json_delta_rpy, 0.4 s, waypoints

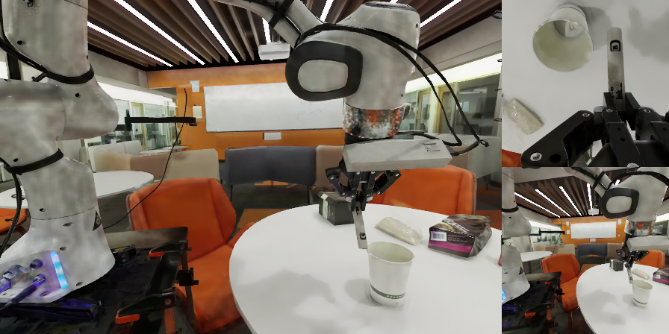R 590 -77 211, 12 35 -93, -97 24 -4, 17. Camera 312 -527 385, 13 97 -18, 99 -14 -4

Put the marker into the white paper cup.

{"arm": {"position": {"x": 47.6, "y": -6.6, "z": 7.4}, "rotation": {"roll": 13.0, "pitch": -1.8, "yaw": 0.6}, "grip": 0.00}}
